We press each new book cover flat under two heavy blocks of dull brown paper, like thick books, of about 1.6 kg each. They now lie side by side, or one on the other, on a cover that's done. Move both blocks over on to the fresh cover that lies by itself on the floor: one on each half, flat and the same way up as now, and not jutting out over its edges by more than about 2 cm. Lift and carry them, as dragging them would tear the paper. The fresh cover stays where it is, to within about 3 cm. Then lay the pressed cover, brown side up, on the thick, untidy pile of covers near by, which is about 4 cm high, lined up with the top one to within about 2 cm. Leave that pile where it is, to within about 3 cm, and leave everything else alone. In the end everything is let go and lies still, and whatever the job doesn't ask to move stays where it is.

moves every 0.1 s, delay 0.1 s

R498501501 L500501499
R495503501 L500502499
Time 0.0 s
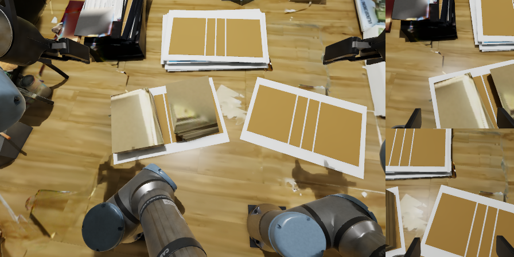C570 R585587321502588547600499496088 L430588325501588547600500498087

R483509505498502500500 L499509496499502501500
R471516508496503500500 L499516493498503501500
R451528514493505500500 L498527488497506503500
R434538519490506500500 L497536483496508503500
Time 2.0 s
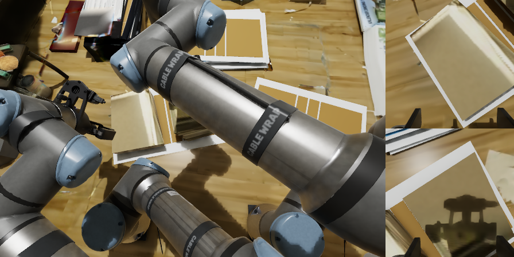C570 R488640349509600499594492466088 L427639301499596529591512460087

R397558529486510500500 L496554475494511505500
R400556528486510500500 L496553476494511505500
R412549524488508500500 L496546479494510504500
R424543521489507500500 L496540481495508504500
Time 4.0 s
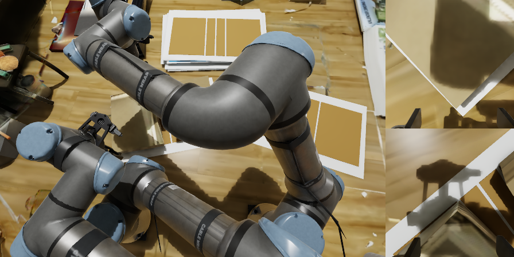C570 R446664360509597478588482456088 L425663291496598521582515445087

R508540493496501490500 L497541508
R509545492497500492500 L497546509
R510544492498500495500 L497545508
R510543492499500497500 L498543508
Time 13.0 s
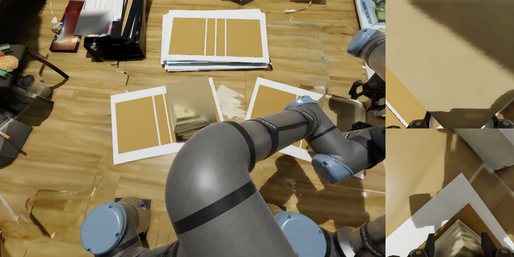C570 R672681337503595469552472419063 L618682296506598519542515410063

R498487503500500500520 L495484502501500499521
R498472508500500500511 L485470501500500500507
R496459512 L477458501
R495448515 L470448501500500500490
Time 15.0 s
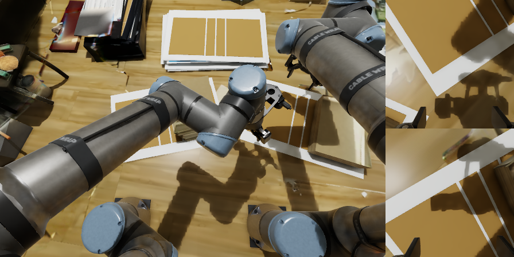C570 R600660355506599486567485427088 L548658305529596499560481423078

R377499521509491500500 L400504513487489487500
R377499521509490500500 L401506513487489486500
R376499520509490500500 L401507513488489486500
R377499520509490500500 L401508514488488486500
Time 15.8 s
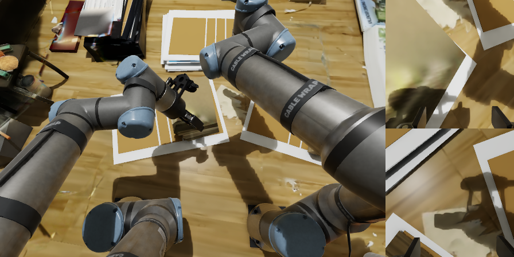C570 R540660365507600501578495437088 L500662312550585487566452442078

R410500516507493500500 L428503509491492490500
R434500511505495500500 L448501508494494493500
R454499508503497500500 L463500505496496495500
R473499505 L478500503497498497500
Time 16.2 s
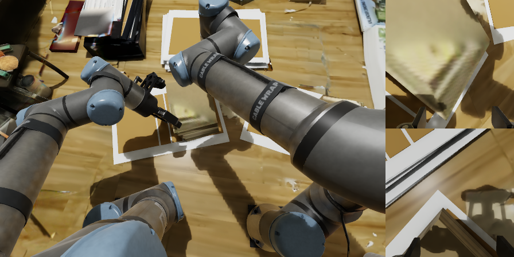C570 R518661368507599508581499442088 L482662314558580484566442451078

R485499503 L488500502
R493499502 L494500502
R497500501 L497500501
L498500501
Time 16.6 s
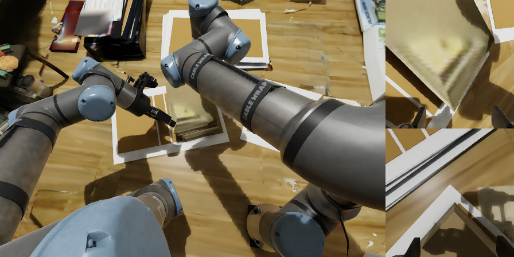C570 R513660369506599509582500443088 L478662314560578484565440453078

hold
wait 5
R501506501500500499500 L504504500
R501512501499500498500 L507509499
R502524502498500496500 L515519498501500499500
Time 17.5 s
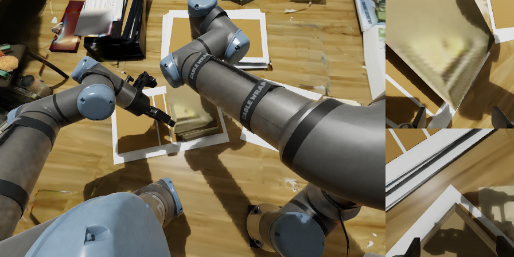C570 R513661369507599509582500443088 L478663315560578484565440453078

R502534503497500494500 L522528496
R503542504497501495500 L527534495
R503547504498500496500 L530538493
R503546504 L529537492
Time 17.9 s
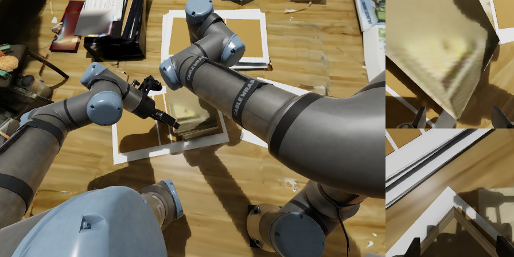C570 R514668370510599507582495443088 L482668314561578484565440453078

R504545503 L528535492
R504538502 L524528493
R504531501 L520523494
R503522501 L514516495
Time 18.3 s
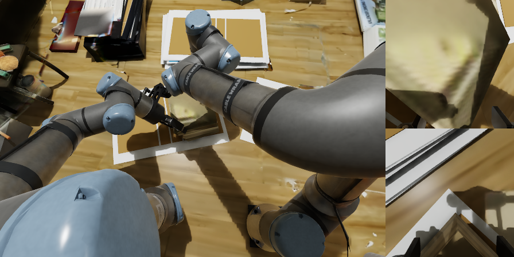C570 R514678371512599506582494443088 L488677313561578484565440453078

R502514500 L510511496
R501507500500500500460 L505506498500501499460
R500502500500500500460 L503502498500501499460
R500498500500500500460 L501499499499501499460
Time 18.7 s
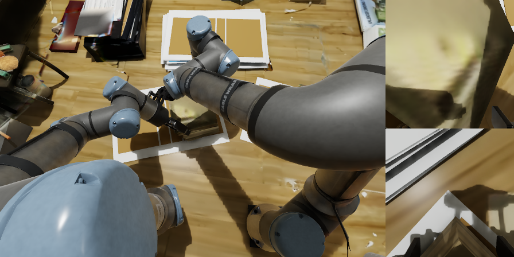C570 R515682371512599506582494443088 L491680312561578484565440453078

R499496500 L500497499
R499494499500500500460 L499495500500500500460
R500500500500500500460 L500500500500500500460
R500500500500500500460 L500500500500500500460
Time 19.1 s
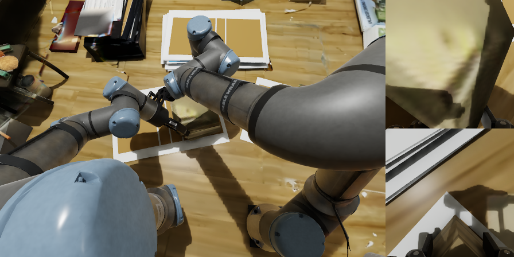C570 R516682371512599506582493443062 L491679311561577483564439453054

R500500500500500500460 L501501501500500500460
R499500500500500500460 L501501501500500500460
L500500500500500500460
L500499500
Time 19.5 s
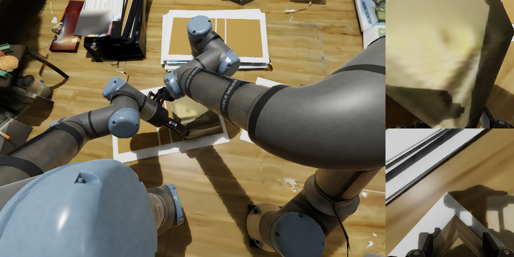C570 R516682371512599506582493443061 L491679311561577483564439453052

L500504500
L500504500
L500504500
L500504500
L500504500
L500504500
L500503500
L500504501
L500502500
R499497500 L500499500
R500500500 L500500500
hold
L500500500500500500460
L500500500500500500460
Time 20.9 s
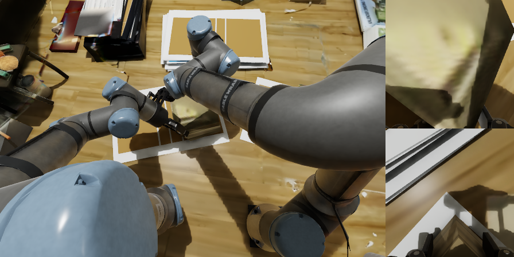C570 R516682371513599506582493443061 L491679311561577483564439453050

R500497500 L500497501500500500460
R500494500 L500494501
R500488500 L501488501
R499481499 L501482502501500500460
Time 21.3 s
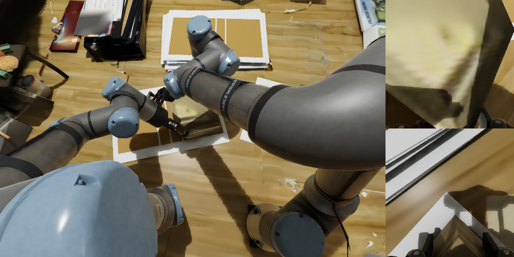C570 R516682371513599506582493443061 L490679311561577482564439453048

R499476499 L501477503501500500460
R498473499 L501474503501500500460
R498475498 L502476503501500500460
R498478498 L501478503
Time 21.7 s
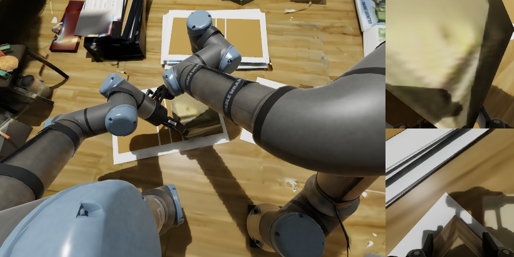C570 R516677371513599506582493442061 L490675310561577482564439454047

R498484498 L502484503
R498490498 L501489503
R498494498 L501493503
R498496498 L501496504
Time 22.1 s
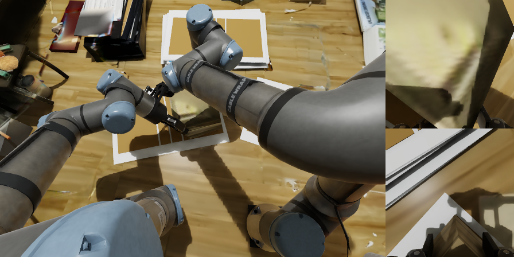C570 R516673371513599507581493442061 L491671310561577482564439454046

R497497498 L501497504
R497498499 L501497504
R497498498 L501497503
R497498498 L501498503
R498499498 L501498503
R498499498 L501498503
R498499498 L501498503
R498499498 L501498503
R497499498 L501498503
R497499498 L501498503
R499499498 L502498503
R501499498 L503498503
R509499497500501500490 L510498504501501499490
R518499496500503500490 L516498504501503499490
R536499494500506501490 L528498505501505499490
R550499493500508501490 L538498505501507499490
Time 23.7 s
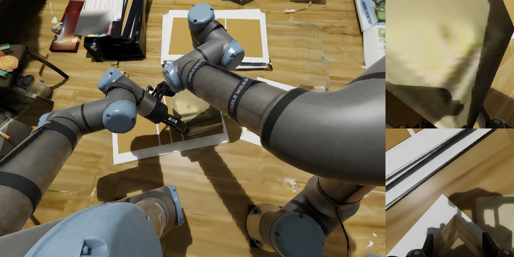C570 R518673371513599507581493442061 L492670310561577481563439453046

R569499490500510501490 L552498506501510499490
R583499488500512501490 L562498507502512500490
R594499486499514501490 L571498507502514500490
R601499484499515501490 L576498508502515500490
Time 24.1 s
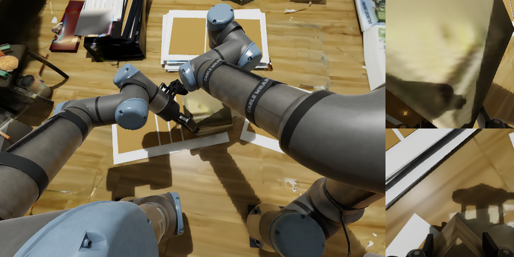C570 R533673370513599506576494435061 L503670311559577476560438448046

R605499483499516501490 L580498508501516499490
R607499482499516500490 L582498508501516499490
R608500481500516500490 L584498508501516499490
R608500481500516500490 L584498509501516499490
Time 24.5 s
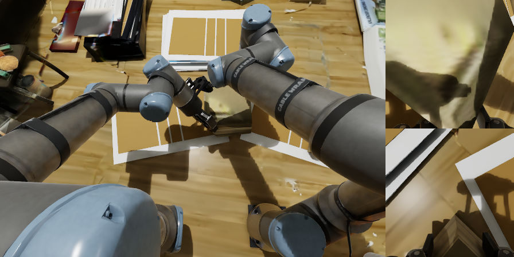C570 R559673367514599504567493426061 L521670313555577469553439441046

R608500480500516501490 L585498509501516499490
R608500480500516501490 L586498510501516499490
R605500480500516501490 L585498510501516499490
R601500479500515501490 L583498509501515499490
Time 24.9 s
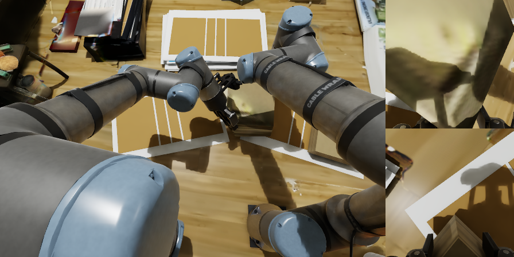C570 R585673363515599502556494417061 L540671315551577462544439434046

R590501480499514501490 L575499508501514499490
R580503482499512501490 L568501508501512499490
R562508486499509501490 L555505507501510499490
R548512489499507501490 L544509506501508499490
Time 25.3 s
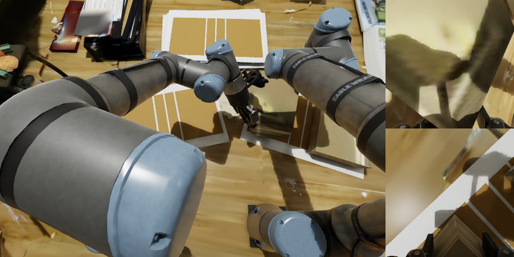C570 R608673359514599500546494411061 L557671317546577456536439429046

R531515492500505501490 L531512505501505499490
R519518494 L521515504501503499490
R509519496 L514516504
R504519497 L509516503
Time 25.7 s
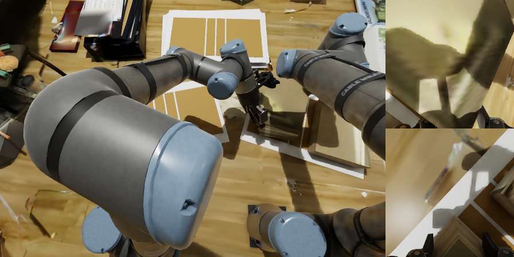C570 R618676358514599500541494409061 L565674317543577454532439428046

R500517497 L507513503
R499514497 L505510502
R498511497 L505506502
R497508497 L504503502
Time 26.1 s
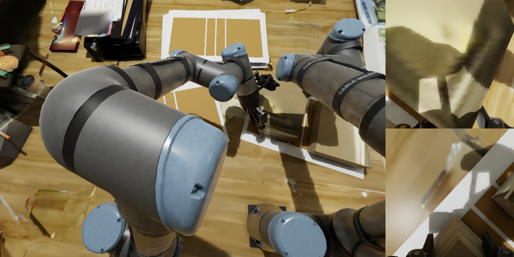C570 R619679358514599500541494409061 L566678318543578454532439428045

R497505497499500500514 L504500502501500498521
R497503497499500500506 L504499502501500498521
R497502497499500500528 L504498502501500498533
R497502497499500501528 L504498501500500499533
